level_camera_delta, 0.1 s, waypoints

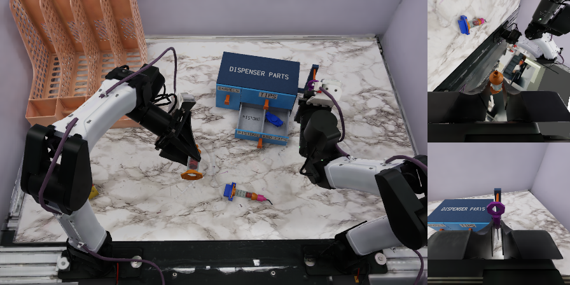R 259 750 571, 15 0 99, 99 1 -15, 14. L -44 720 375, 81 49 -33, 54 -83 10, 28. Camera 917, 1 87 50, 100 -1 0

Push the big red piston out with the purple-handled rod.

R501501500500499500486 L500500499500501500472
